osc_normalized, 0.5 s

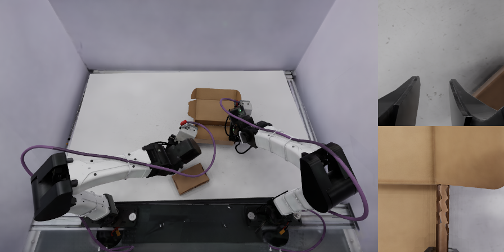R 320 -189 65, 60 -4 -80, -9 -100 -2, 6. L 212 62 116, 68 -10 -73, -35 -91 -21, 24. Camera -110 9 862, 51 0 -86, 0 -100 0

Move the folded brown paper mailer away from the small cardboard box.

[0.090, -0.385, -0.005, 0.007, 0.000, -0.069, 1.00, -0.254, -0.118, -0.009, 0.152, 0.065, -0.303, 0.46]
